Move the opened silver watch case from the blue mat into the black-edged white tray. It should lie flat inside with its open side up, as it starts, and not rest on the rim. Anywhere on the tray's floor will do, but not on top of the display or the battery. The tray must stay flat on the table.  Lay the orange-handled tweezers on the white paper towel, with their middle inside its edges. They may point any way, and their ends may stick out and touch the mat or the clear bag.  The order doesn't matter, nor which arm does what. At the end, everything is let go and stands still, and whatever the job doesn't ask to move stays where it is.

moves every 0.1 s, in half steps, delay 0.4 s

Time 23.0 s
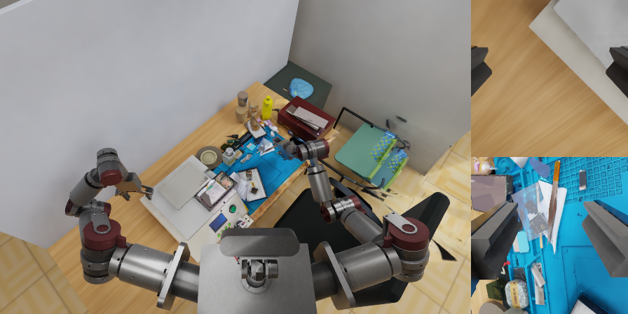C559 R547792437489580559551556434048e587753337 L391781362500600498600500503082e353734336

hold
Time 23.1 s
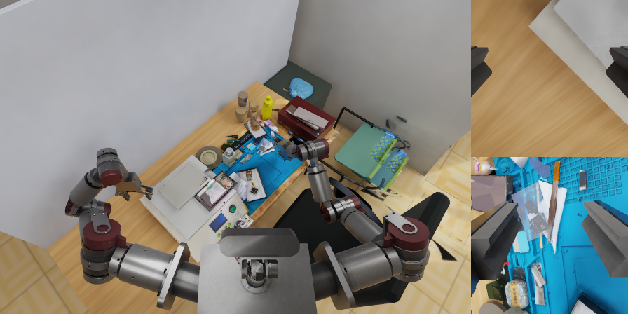C559 R547792437489580559551556434048e587753337 L391781362500600498600500503082e353734336

done
